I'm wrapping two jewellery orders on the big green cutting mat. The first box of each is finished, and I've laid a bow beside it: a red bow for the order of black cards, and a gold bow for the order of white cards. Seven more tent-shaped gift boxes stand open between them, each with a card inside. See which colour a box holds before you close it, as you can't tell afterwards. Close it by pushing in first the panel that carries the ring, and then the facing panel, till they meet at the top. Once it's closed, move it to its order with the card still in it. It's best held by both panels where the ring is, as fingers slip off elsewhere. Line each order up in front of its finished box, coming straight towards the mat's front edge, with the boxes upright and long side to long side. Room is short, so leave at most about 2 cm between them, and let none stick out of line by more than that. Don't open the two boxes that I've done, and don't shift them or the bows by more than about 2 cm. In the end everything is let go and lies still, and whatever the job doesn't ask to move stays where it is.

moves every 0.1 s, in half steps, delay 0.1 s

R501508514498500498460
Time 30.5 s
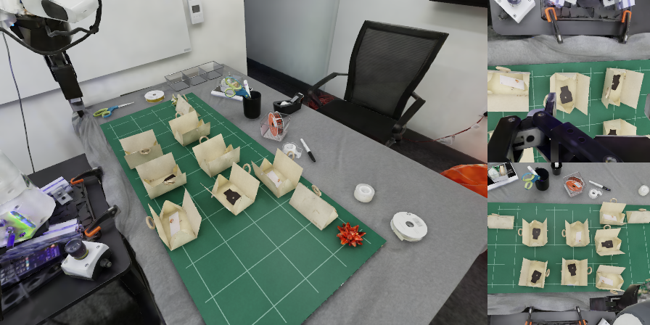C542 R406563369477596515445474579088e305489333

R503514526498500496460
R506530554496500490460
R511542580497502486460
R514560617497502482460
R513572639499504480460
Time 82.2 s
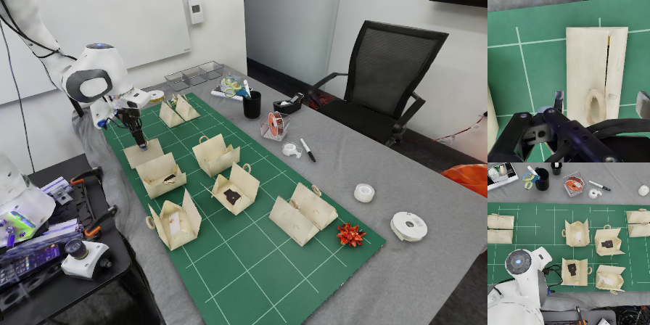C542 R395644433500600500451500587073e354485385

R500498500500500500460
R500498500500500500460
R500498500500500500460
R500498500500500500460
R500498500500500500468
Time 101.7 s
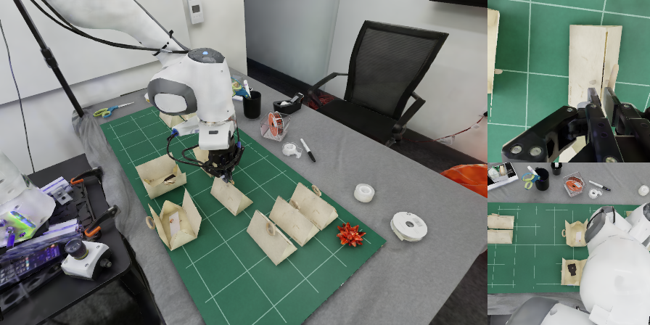C542 R478634378502600502574497567017e383498381

R487488516496502506540
R490506512496502506540
R490526506496502506540
R492544502496504504538
R496552502496504504529
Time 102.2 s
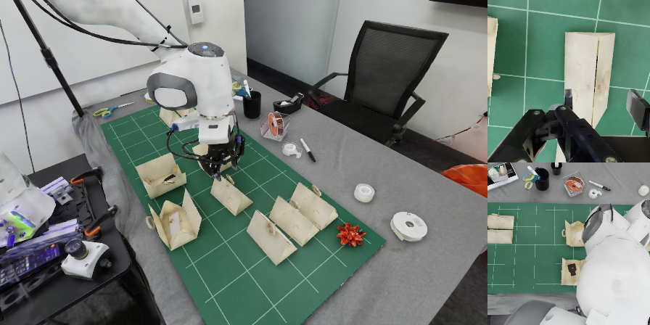C542 R477634381501600502574498567064e382497382

R502554502496504502520
R506546500498504500511
R510536500
R510524500
R510514500
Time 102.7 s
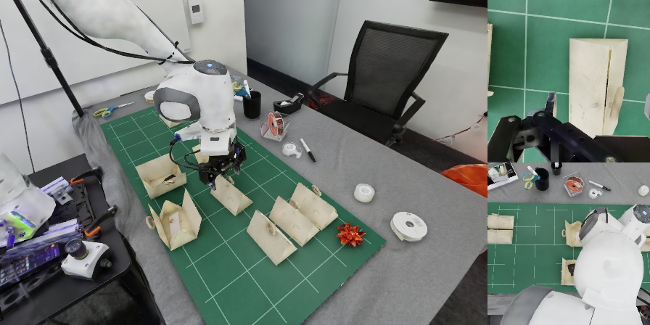C542 R476643381499600500575501566088e386502385

R508504500
R506498500
R506496502
R506496502
R506496502
R504496502
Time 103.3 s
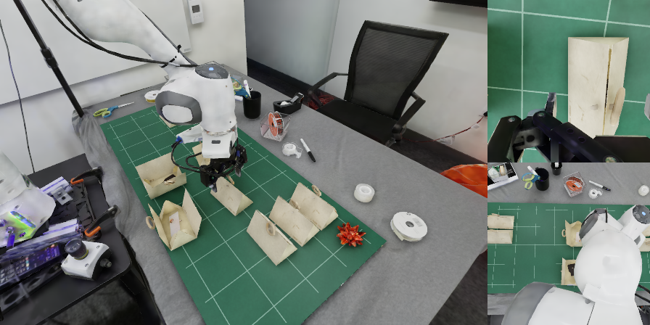C542 R476644381499600500576500566088e387503385

hold
hold
hold
hold
R498500500500498500460
R498500500500498500460
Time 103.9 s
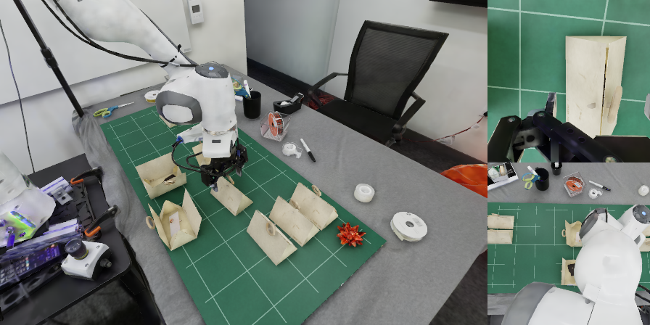C542 R477644381500600500575500566087e387503385

R498500500500500500460
R498500500500500500460
R498500500500500500460
R498500500500500500460
R498500500500500500460
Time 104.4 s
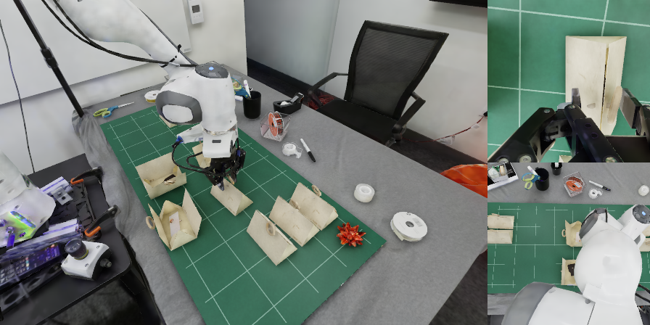C542 R477644381500600500575500566040e387503385

R498500498500500500465
R498500498500500500474
R498500498500500500475
R498492498500500500475
R498482498
R498458494
R500434488500502500490
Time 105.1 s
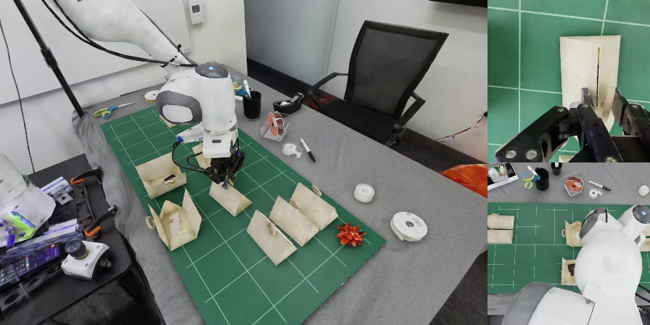C542 R477644381500600501575499566026e387502385

R499402474500504500490
R495378462498506504490
R493372434498510506490
R495374410498512506490
R501398382498514506490
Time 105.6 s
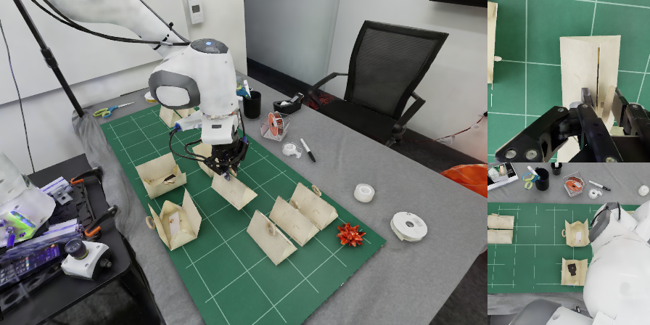C542 R481628375503600502576497565026e382497379

R505422362498514508490
R512454348496512508490
R520478343496508508490
R522522355496506508490
R525560369496506508490
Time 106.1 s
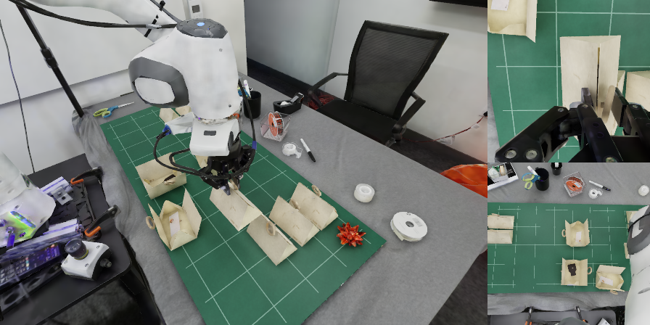C542 R484616349504600502581496558026e380493370

R524596407496506508490
R524620439496504508490
R527618465496502506490
R529608479
R530584489
